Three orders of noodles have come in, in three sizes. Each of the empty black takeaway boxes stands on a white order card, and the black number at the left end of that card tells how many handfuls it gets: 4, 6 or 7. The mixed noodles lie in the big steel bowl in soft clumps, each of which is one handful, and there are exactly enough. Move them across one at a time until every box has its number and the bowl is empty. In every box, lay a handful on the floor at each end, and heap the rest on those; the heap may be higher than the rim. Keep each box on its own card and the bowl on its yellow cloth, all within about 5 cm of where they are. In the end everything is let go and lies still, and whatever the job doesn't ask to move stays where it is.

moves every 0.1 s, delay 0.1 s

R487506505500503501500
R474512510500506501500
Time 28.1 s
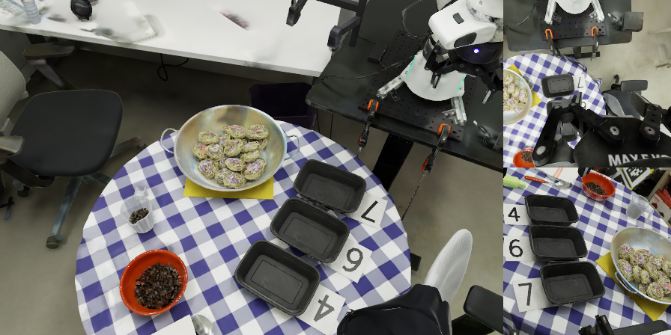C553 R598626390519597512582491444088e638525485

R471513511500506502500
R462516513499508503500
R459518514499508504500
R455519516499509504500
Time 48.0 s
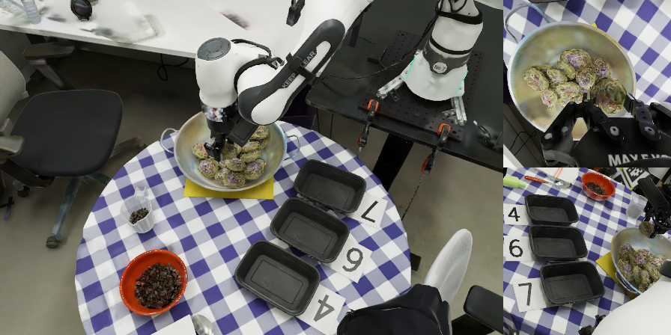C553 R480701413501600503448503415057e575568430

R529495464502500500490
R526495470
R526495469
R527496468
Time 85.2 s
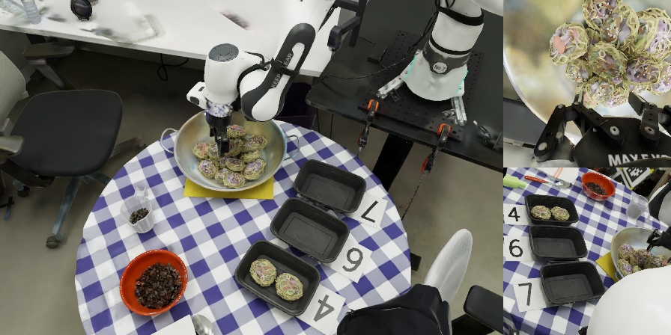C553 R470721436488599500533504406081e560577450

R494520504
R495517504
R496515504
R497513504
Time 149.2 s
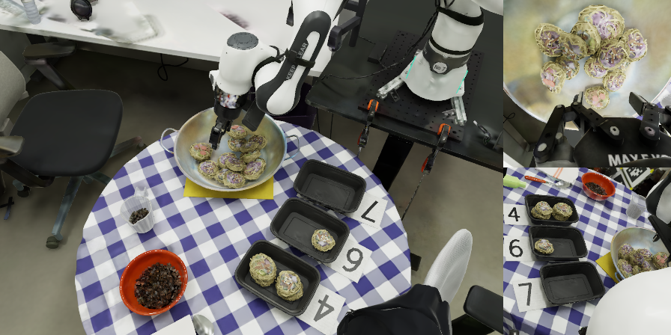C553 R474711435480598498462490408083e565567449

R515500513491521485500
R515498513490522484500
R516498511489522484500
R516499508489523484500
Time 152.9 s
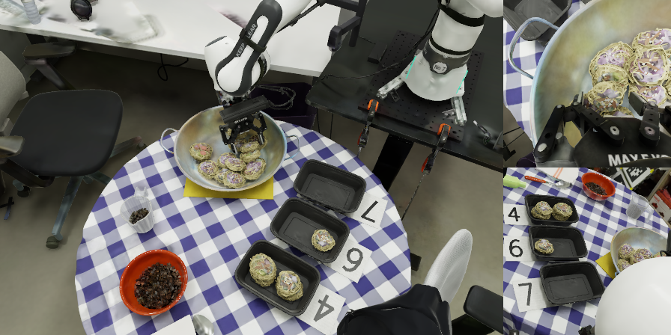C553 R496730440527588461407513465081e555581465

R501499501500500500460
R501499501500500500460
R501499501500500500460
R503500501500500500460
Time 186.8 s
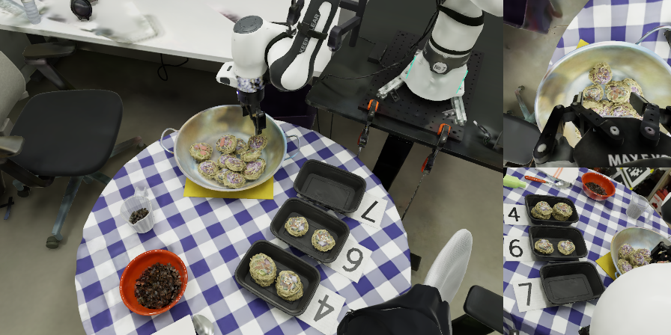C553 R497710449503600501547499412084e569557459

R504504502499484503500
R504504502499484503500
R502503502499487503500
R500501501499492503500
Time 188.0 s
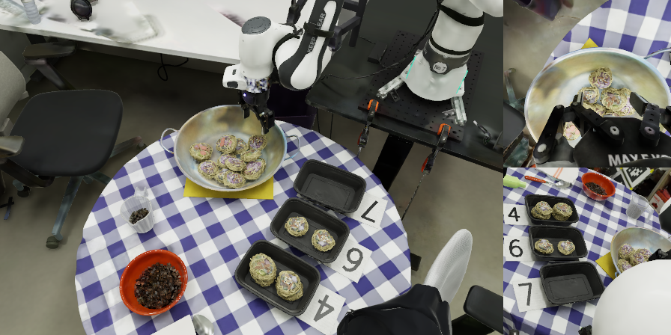C553 R499712450500600500563500422084e568556462

hold
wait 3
R499515499504500496500
R497530499507500492500
R497531499507501491500
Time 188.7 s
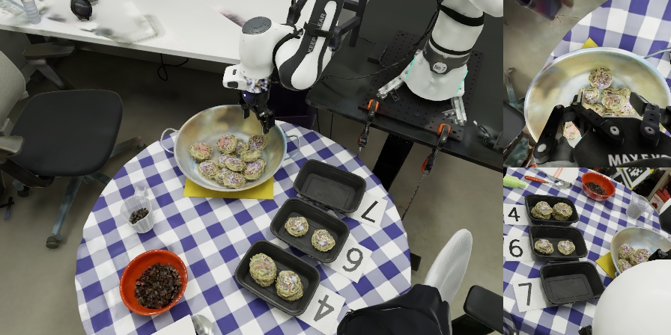C553 R500712449501600500563500422084e568557462

R495539500508501491500
R494544502509501490500
R495544504508500492500
R495543504506500495500
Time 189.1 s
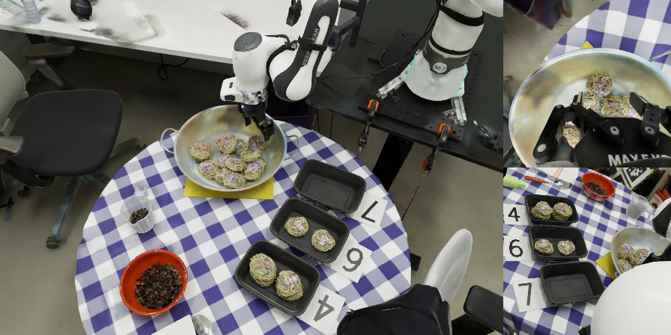C553 R501721449508600505563499422084e564563459

R495538504505500497500
R496532505504500498500
R494526504504500499500
R494522503503500499500
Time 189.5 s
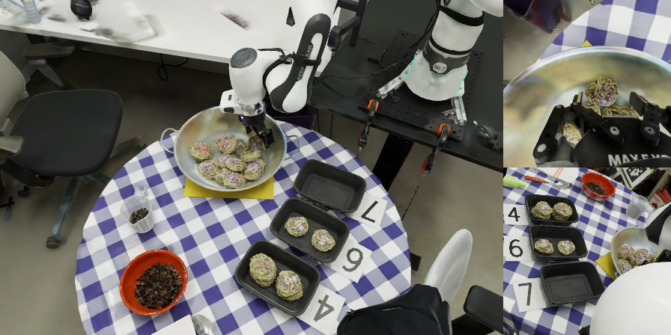C553 R502730450512599507563498422084e560571457

R493517502
R493514502
R493512502
R494510502
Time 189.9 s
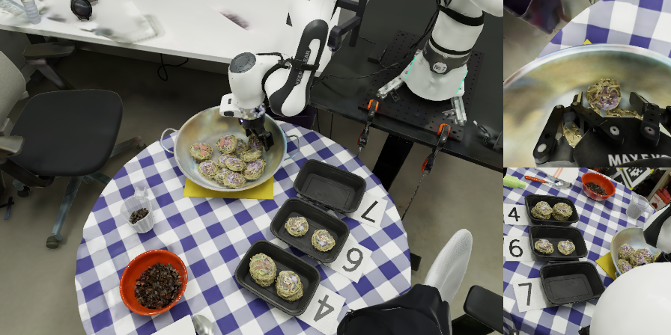C553 R502733450512599508563498422084e559573456

R494509502
R494509502
R494508502503500500460
R495508502502500500460
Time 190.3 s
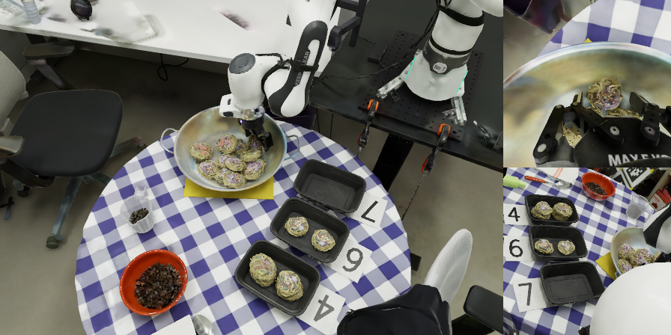C553 R501733450512599508563499422082e559574456

R498506501502500500460
R499503500501500500460
R500501500501501499460
R501501501500501499460
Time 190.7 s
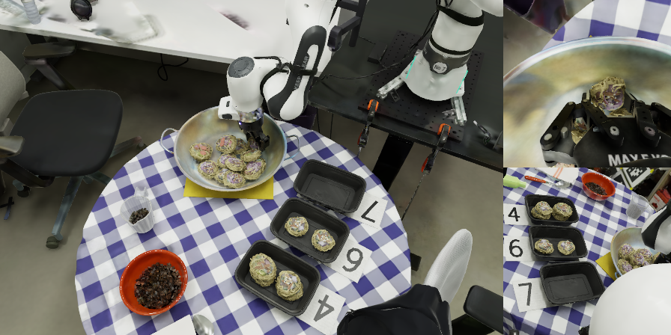C553 R500735450512599510563500423058e559576455

R501501501500501499460
R501502501500500499460
R501502501500500499460
hold
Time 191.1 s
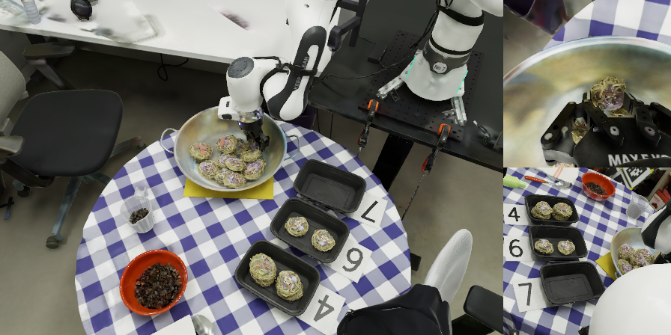C553 R500734450512599510563500422057e559576454

hold
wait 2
R500497500
R500493500
R498477498500502500490
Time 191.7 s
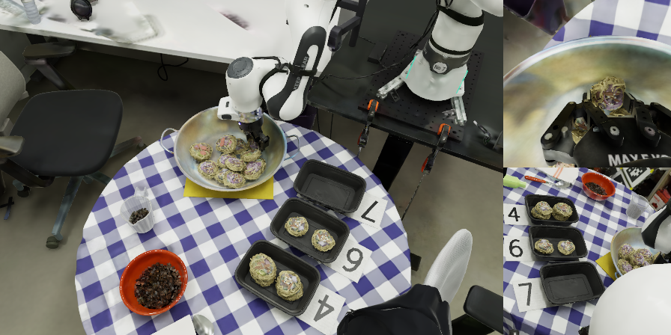C553 R500734450512599510563500422057e559576454

R496461497500503501490
R496444496499510502490
R498430496499517502490
R504422496499522502490
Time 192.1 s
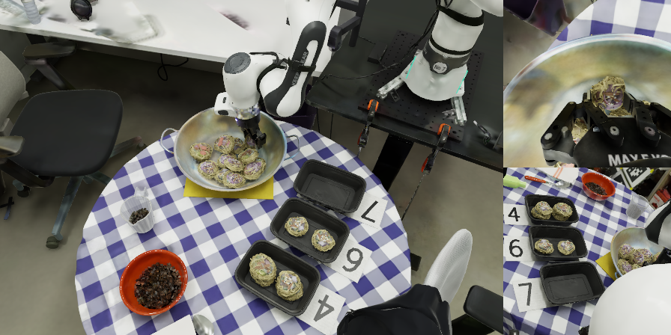C553 R497729450511599510559502419057e561572455

R511420496498524502490
R516422497498525502490
R520424498498526502490
R521444499498518501490
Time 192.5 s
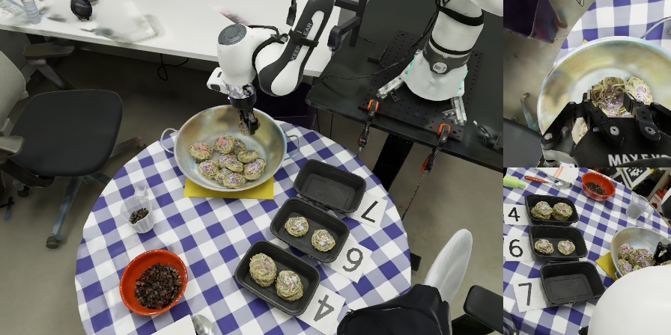C553 R494707449509599508535504406057e568559456

R521463499498511500490
R520479499498505499490
R518489499498503499490
R516492499498502499490
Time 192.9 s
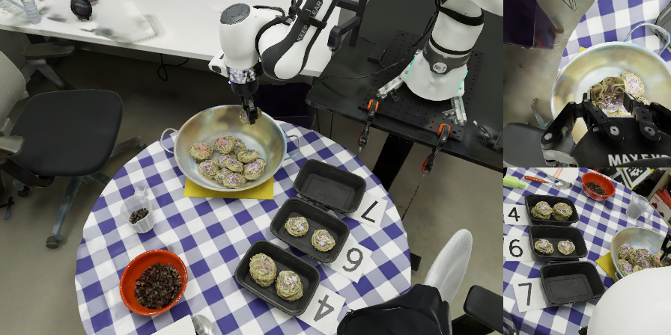C553 R495700450509599507527504404057e573552456

R514491498
R511490498
R507491499
R503494499
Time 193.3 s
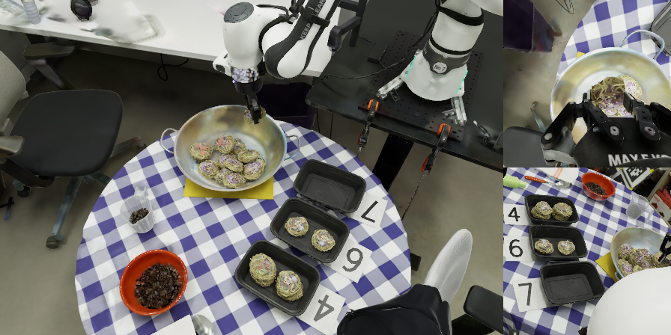C553 R498699449510599506525503403057e574551456

R501497500
hold
R498503501
R498503500
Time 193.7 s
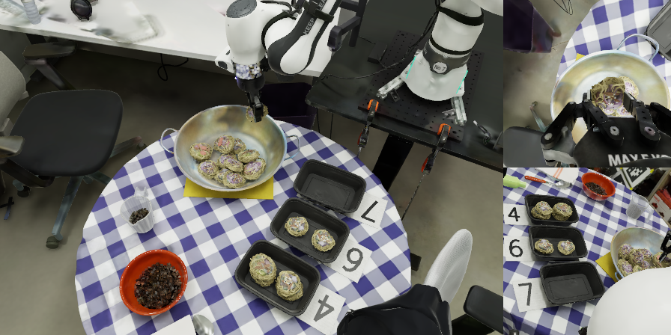C553 R499697449510599505525502403057e576549457

R497503500
R497503500
R497503500
R497503500
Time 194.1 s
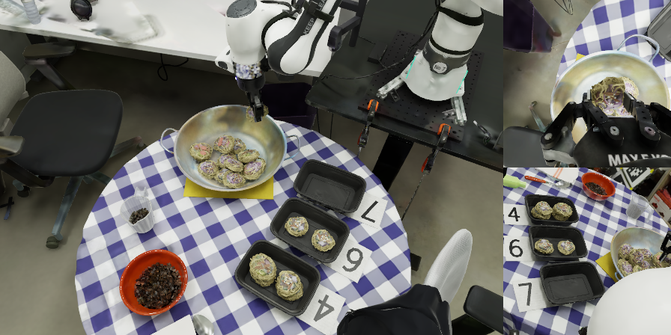C553 R500697449510599505526502403057e576549457

R497503500
R497503500
R497503500
R496502500
R496501500
R497500500
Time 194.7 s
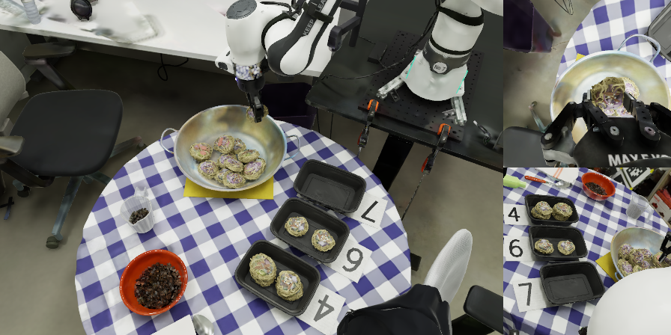C553 R499698449510599505526502403057e576550457

hold
hold
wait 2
R508501487500504501490
R515501473500507501490
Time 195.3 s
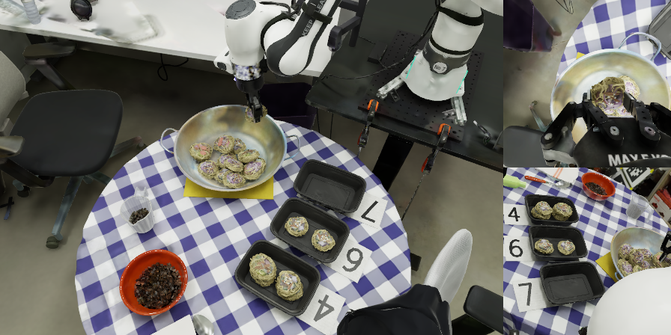C553 R499698449509599505526502403057e575550456

R517502471500508502490
R523502464500509502490
R526501462500511502490
R529500459501512503490
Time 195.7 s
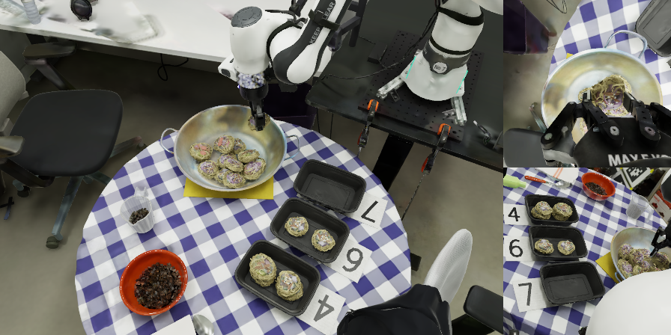C553 R502699439508600504519503402057e577550452

R524497470501510502490
R526496470500510502490
R527495470500511502490
R529494466500513503490
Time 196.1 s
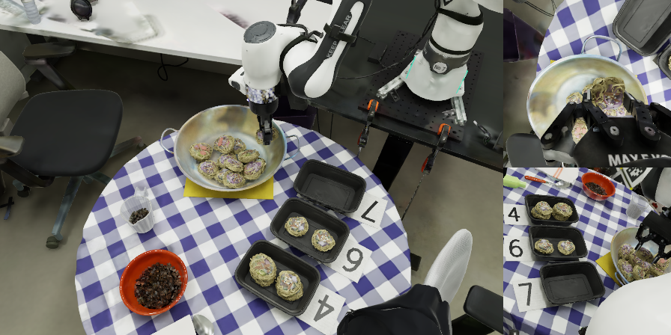C553 R507701428506600504510503401057e579550447

R525493474500510502490
R527493471500510502490
R527493470500511503490
R529493466501513503490
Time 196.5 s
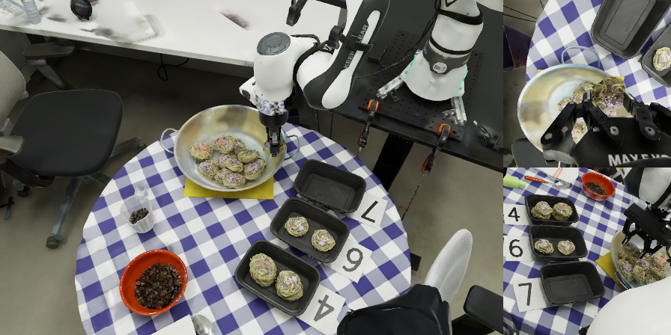C553 R512701419504600503502503400057e582549443

R525493475501510502490
R526494473501511502490
R526494471500512502490
R528494467500513503490
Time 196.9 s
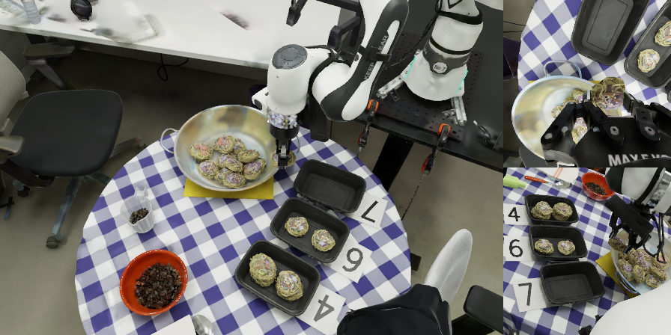C553 R518702409502600503493504400057e585549439

R524495475500510502490
R525495474500510502490
R525496472501511502490
R527497468501513503490
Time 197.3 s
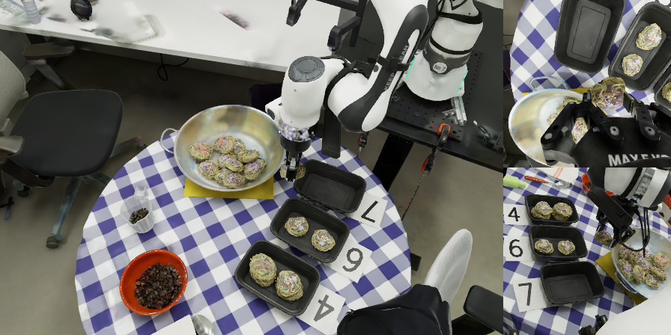C553 R523701399500600503483503401057e589549434

R522498475501510502490
R523499473500510503490
R522501472501511503490
R524502467501513503490
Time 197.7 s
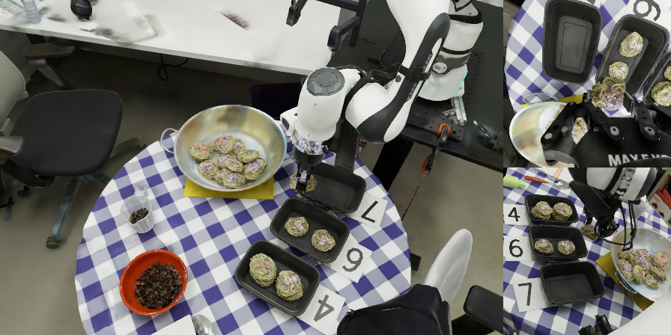C553 R530701388497600503473502404057e595549429

R519503475501510502490
R519506471501510502490
R518510470501511503490
R519512465501513503490
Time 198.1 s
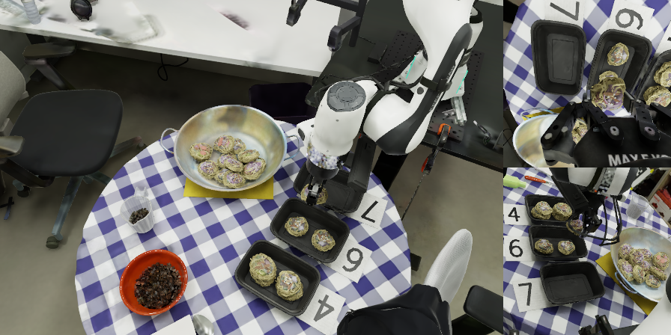C553 R536701379496600504464502407057e599550424

R515511473501510502490
R514518474501510503490
R512525475501511503490
R513531473501513503490
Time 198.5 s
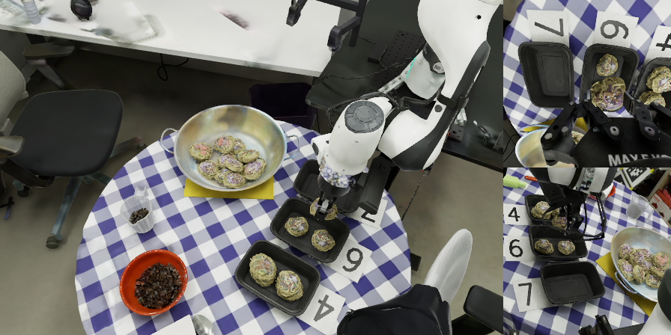C553 R542705370494600504456501410057e603555418

R511540477501511503490
R508543483501509503490
R504542489501507502490
R501531494500506501490
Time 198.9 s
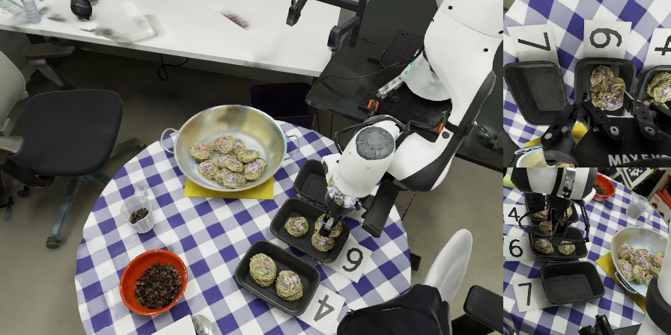C553 R545715365492600505449500414057e604561412

R499525495500504501490
R500520496500503500490
R502518496
R503515497
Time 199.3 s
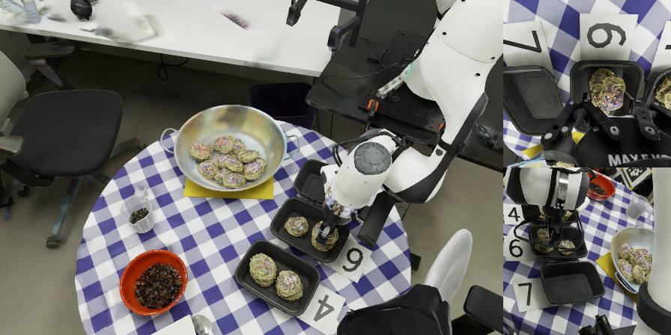C553 R544722365490599506448500415057e603568407

R503514497
R504513497499502499490
R504512497498503499490
R504510497498503499490
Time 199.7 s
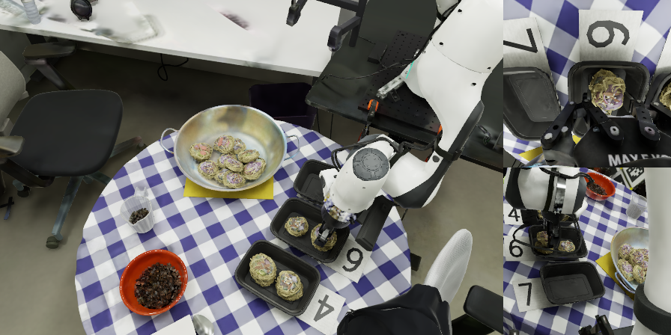C553 R544726365490599507448500415057e603571406

R504507497499503498490
R504504497499502498490
R504504497499502498490
R505505497499502498490
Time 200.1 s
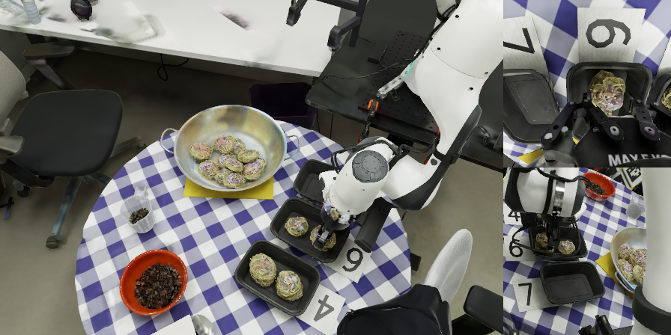C553 R543728365489599507447500415057e602573405

R505507498499502498490
R505508498499502498490
R504507498499502498490
R504505498499502498490
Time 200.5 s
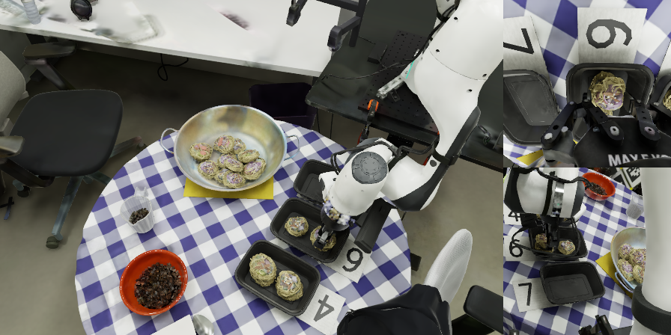C553 R544729365490599507447500415057e602573405

R504503497499502498525
R504502497499502498525
R505502497499502498525
R504501498499502499519
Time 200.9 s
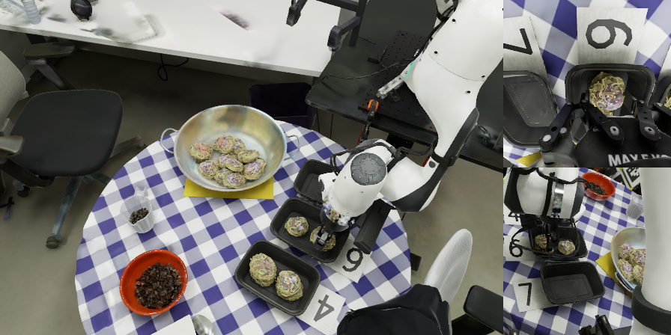C553 R544729365490599506447500415072e601574405

R503501500499502499509
hold
hold
hold
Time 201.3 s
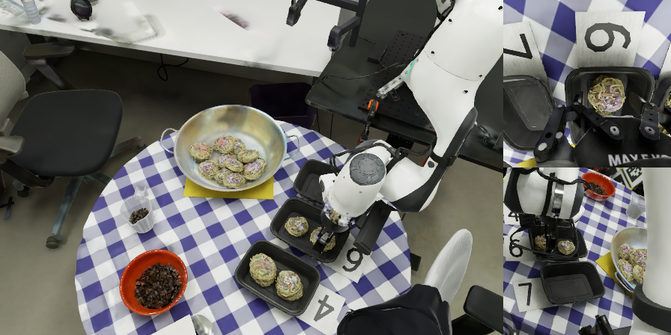C553 R544730364492599506446500416081e601574406

hold
hold
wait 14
R501495500
R501491500
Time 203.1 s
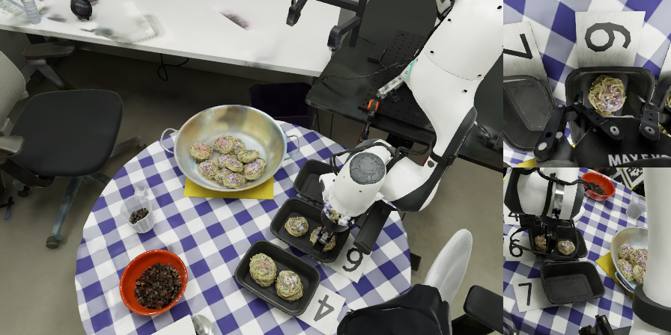C553 R545730364491599505445500416081e600573406

R502485500
R503480500
R503466501
R503454503501499501500
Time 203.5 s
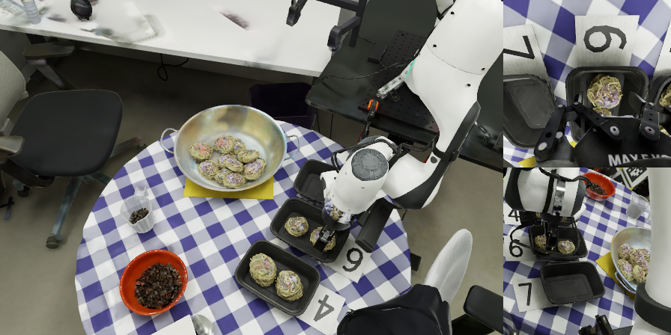C553 R545725363491600504446498416081e602569408

R494442514502497502507
R487435524502496503507
R479448534502495503506
R475463541502495502500
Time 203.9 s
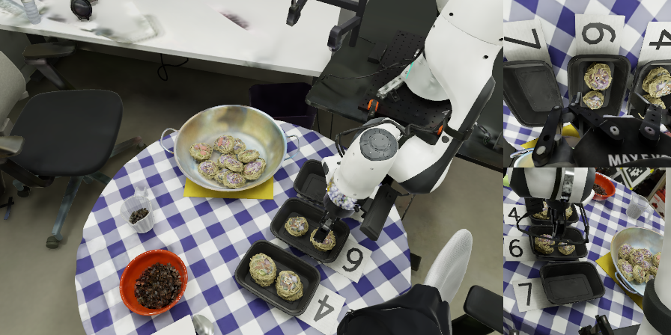C553 R541712365486599503448495415088e605561411

R472477543502494502500
R479489532502495501500
R475496530501495502500
R471500529500495503500
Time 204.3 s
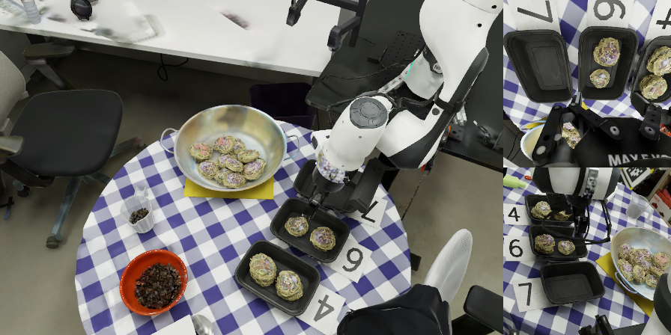C553 R533704377484599504452495413088e603554418

R466502532500494504500
R471502526500495503500
R469503527500495503500
R467504527500494503500
